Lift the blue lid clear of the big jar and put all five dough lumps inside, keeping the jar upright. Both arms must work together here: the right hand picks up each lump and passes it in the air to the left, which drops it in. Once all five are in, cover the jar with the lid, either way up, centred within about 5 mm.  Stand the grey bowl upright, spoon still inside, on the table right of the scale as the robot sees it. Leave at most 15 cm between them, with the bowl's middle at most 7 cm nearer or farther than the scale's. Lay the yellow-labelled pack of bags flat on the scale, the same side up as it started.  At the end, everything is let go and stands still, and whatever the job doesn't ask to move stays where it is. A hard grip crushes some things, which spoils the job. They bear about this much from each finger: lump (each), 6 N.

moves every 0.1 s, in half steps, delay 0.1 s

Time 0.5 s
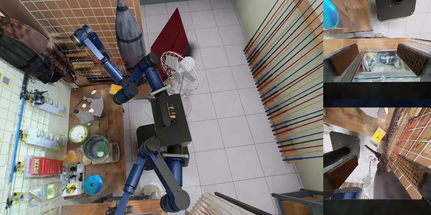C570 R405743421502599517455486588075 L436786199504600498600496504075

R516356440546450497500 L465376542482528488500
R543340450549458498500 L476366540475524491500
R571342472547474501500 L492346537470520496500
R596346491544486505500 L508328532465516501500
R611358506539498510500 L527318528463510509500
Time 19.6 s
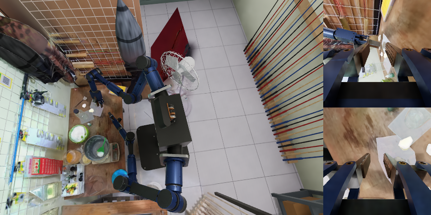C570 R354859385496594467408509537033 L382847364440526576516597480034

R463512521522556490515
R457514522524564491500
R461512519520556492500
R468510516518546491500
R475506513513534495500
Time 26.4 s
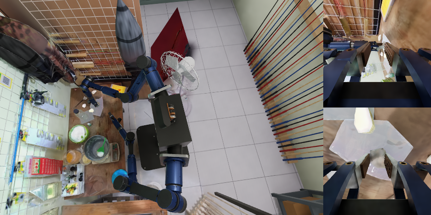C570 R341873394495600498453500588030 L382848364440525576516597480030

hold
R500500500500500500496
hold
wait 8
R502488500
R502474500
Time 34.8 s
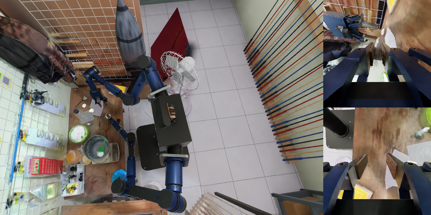C570 R364848384507595468400505493044 L380836352429523566521597490013

R461516543506576499520 L500424382511464494500
R461516543507576497514 L498428379511464496500
R459514543507576497509 L495442373511460498500
R458514545507576497500 L494452368508458500500
R461514543505574497500 L494466368506458499500
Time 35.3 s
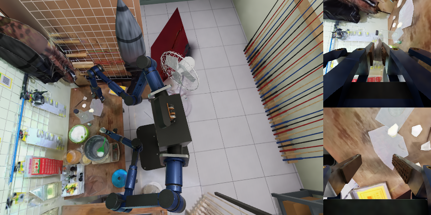C570 R353851396488596476419504559063 L379819320411520540525597507013

R461514543506574499500 L493474366506456501500
R459514543506576499500 L492484362505454503500
R461514541507576497500 L490492361505454503500
R461514543507576497500 L488502361505454503500
R459512543507574497500 L488508361504452503500
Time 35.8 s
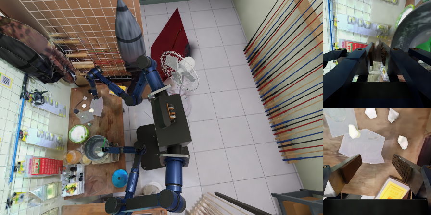C570 R343855408479598496484501599063 L376814282401516499516596523013

R458512545507574497500 L487516363503452505500
R459512543506574499500 L485520364505452505500
R463514539506564499500 L487526363505450503500
R466514536504554499500 L485526362505448505500
R474522529502534498500 L486528381518452514500
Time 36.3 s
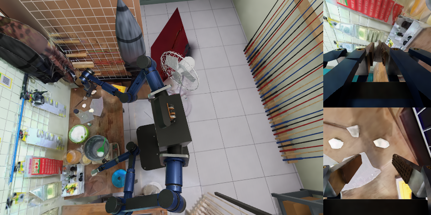C570 R333860419485598515551495586063 L372820242413514453498595532013

R481530525502514498500 L485532401530458522500
R491518513 L489528445540474533500
R499504506 L491520484549488541500
L495520493547492538500
L495518493541492537500
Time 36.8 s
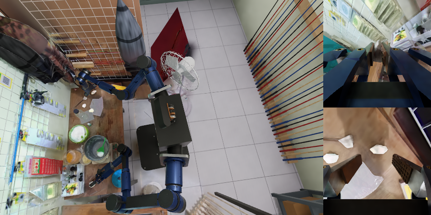C570 R329864422487598517560494580063 L370827225424514436462571560013

L495514495531494527500
L496510497525496519500
L498506500512498511533
L500502500502498500533
L500500500500500500523
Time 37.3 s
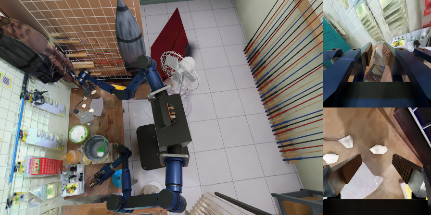C570 R329864423487598517560494580063 L368830224425514436447546572031

L500500500500500500507
hold
hold
hold
hold
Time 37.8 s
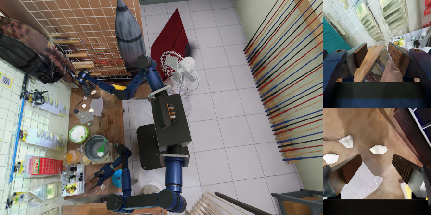C570 R329864423487598517560494580063 L369830224425514436447546572045

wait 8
R496520509500504500500
R492538519500508500500
R494546521500506500500
R494546521502504500500
R497536516502504500475
R496528507500502500475
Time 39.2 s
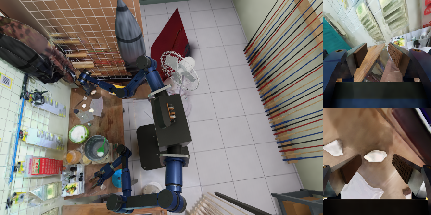C570 R327873428487597519564493577059 L369830224425514436447546572045

R499514504500500498484
hold
R500500500500500500496
hold
hold
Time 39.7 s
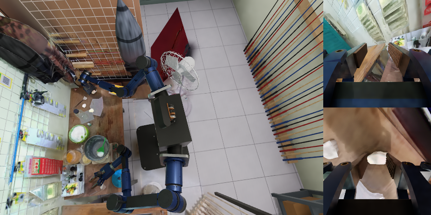C570 R326876428488597519564493576036 L369830224425514436447546572045

hold
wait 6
R500490498 L505496513496504499495
R500478498 L511492527494510499495
R506468493498492502500 L515490538494514499500
R511462486498486502500 L517488544492514498500
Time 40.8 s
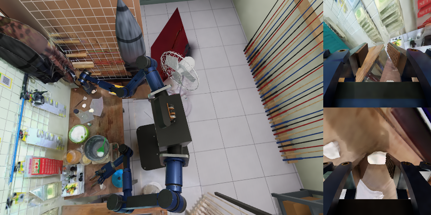C570 R327873429487597519564493577036 L370828228422513439451548573041

R517476479497476504500 L523486556491518496500
R520488473495464503500 L528482565489522496500
R527492469495458503500 L530482573486524497500
R530492465495452505500 L532484584484528497500
R532492462493448505500 L533486588484530497500
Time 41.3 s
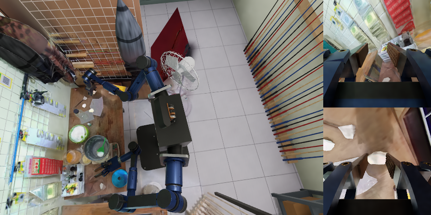C570 R332867422479597510535497594036 L377823245411509455468559574040

R532490462493446505500 L533486586484530497500
R534490464495448505500 L533488588484530497500
R534492464494448507500 L531490590484530497500
R534492464493446507500 L529494590484532497500
R534490464493446505500 L527498589484532499500
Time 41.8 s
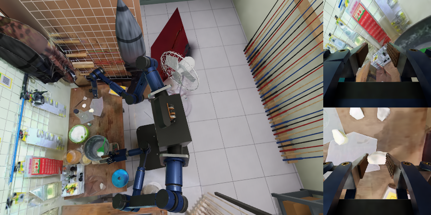C570 R340864411474596492482504598036 L385819271402506482491572569040

R534490464495448505500 L524502591482532498500
R534490464495448505500 L522504590482532498500
R534490464493446505500 L520506590482532500500
R532490466493446505500 L518510591482534500500
R531490468495448505500 L514514591482534500500
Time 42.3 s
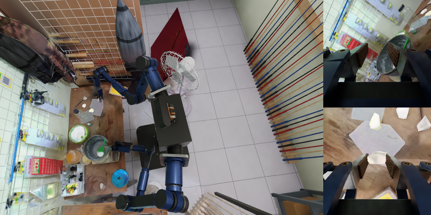C570 R350861400479594472433507574036 L391820297401506513512583554040

R532488466495448505500 L510516592479534502500
R534488464493446505500 L506520589479534504500
R532488466493446505500 L502524588479532504500
R532490466495446505500 L497528587477532503500
R532488466494446507500 L496530589479534504500
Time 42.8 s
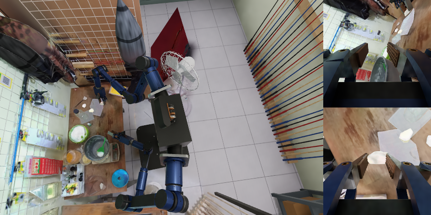C570 R360859391493591460405506529036 L393826322411510544524592529040

R532488466493446505500 L491534584479532504500
R532488464493446505500 L487538583477532503500
R530488465495448505500 L484542580476532505500
R530488465495450505500 L478544577476530507500
R527490469495454505500 L477544573478526506500
